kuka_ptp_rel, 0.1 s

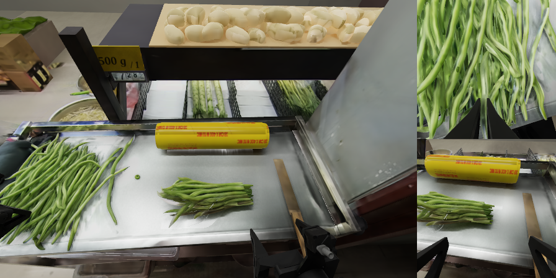R joints -4 21 -17 -113 -31 15 61, 438 -329 128, 87 14 -48, 16 -99 0, 99. L joints 40 -43 -48 98 54 24 -69, 503 245 64, 45 -13 -88, -26 -96 1, 8. Camera 367 -176 523, 61 -5 -79, -4 -100 3

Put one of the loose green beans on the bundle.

R: GRIP(100.0)
L: PTP_REL {A1 0.07, A2 -0.05, A3 -0.07, A4 0.05, A5 0.04, A6 0.04, A7 0.04}
L: GRIP(2.4)
